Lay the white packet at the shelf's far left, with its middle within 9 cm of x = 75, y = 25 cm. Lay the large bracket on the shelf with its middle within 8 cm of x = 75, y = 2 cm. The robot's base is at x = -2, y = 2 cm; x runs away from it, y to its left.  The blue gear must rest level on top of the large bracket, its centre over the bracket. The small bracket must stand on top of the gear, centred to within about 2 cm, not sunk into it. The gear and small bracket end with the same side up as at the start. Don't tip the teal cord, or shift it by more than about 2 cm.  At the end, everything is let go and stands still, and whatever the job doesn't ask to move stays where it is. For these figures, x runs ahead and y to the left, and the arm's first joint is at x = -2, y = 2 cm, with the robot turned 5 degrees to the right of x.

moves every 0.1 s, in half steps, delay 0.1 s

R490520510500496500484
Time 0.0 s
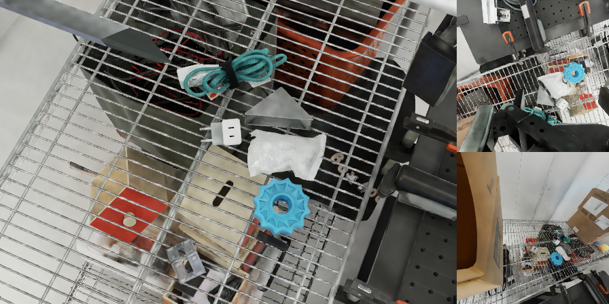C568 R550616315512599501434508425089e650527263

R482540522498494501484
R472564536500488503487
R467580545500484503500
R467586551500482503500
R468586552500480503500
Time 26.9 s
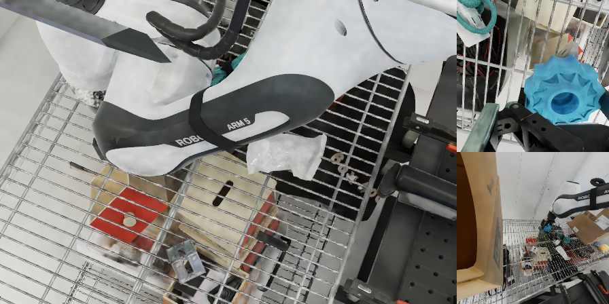C568 R462701339501600509486509401082e564580301

R501498492
R501500492
R502500493
R502500493
R502500496
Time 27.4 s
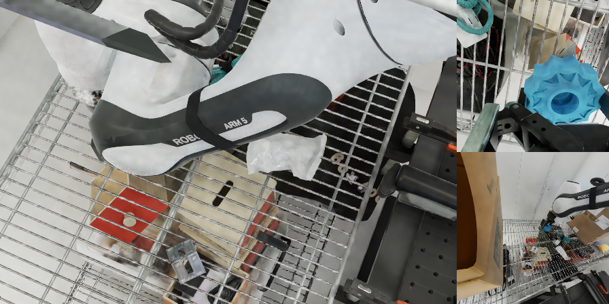C568 R462701338501600507484507402082e564580301

hold
hold
hold
hold
hold
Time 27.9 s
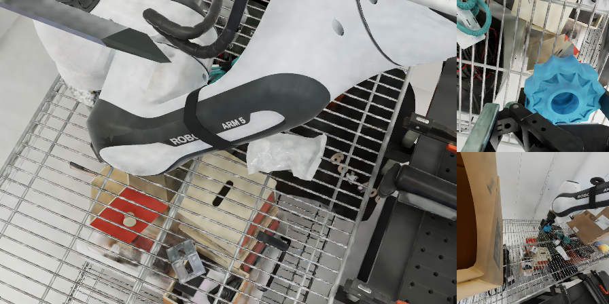C568 R462701338502600507484507401082e564581301

hold
hold
R497504503
R495508504
R491512505
R491514505
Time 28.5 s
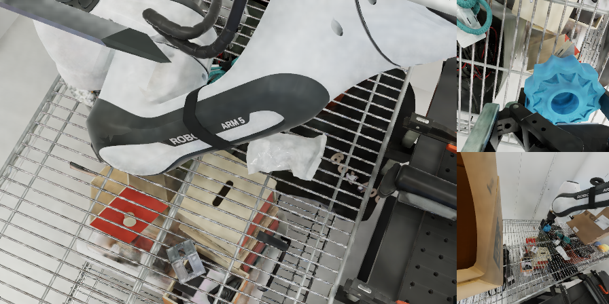C568 R462701338502600507485507401082e564581301

R491510505
R494506502
R497502503498500501514
R497500503500500500508
R498500501500500500508
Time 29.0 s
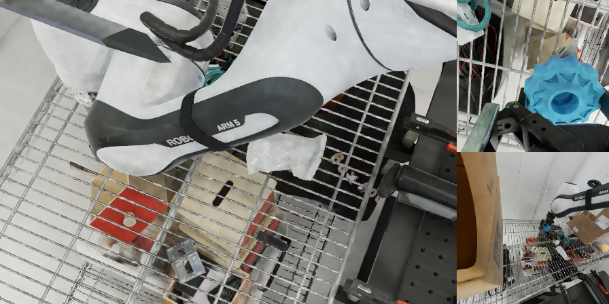C568 R461703338502600506485507401084e563583301

hold
hold
hold
hold
hold
hold
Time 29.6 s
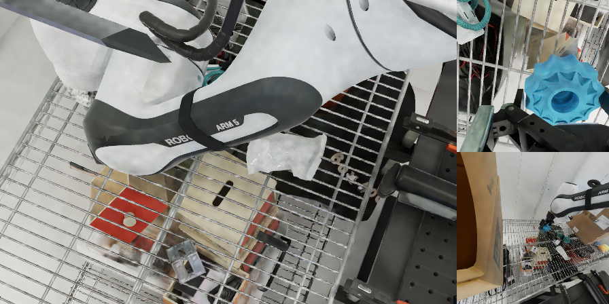C568 R461702338502600506485507401089e563583301

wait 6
R500478500
R499456498
R503422495
R511390491
R543398486
R576420479
R596450475496498498500
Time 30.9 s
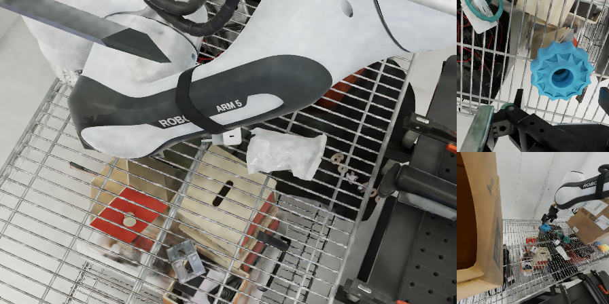C568 R460690339500600507485507401089e565577300

R615476476
R619492478494496502500
R620498476494494502500
R622500475495494504500
R621496474494494505500
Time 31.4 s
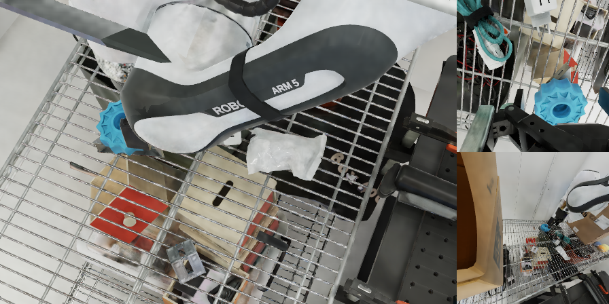C568 R476688338503600506487506401089e573563300

R617494472494494505500
R618494471494494505500
R618494473494494505500
R612496473495494507500
R611504474495494507500
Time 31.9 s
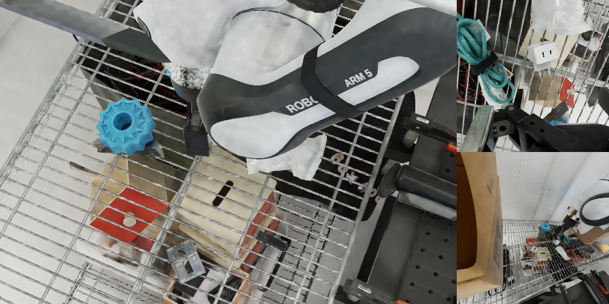C568 R494691337503600503490503401089e581554301

R603508475495494507500
R593510475497496505500
R576506476497496505500
R560504479498498507500
R549502481498498507500
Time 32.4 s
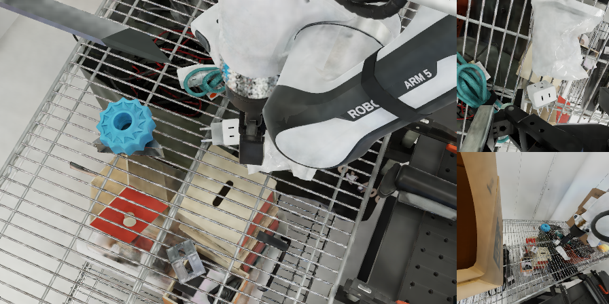C568 R509695335503600501493501400089e586549302

R540500483498498507500
R534498485499500506500
R528498487
R525496487
R525496490499500506500
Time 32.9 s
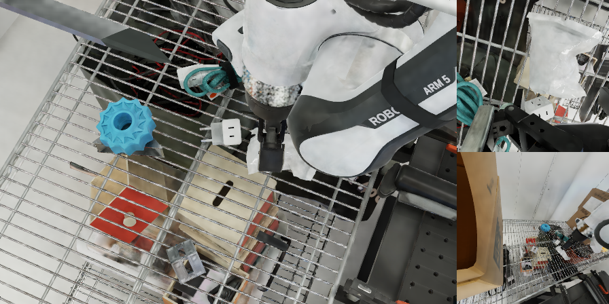C568 R515698334503600500494500400089e588548302

R526496491
R523494494499500506500
R518490493499500506500
R512488493501500507500
R508486491501500507500
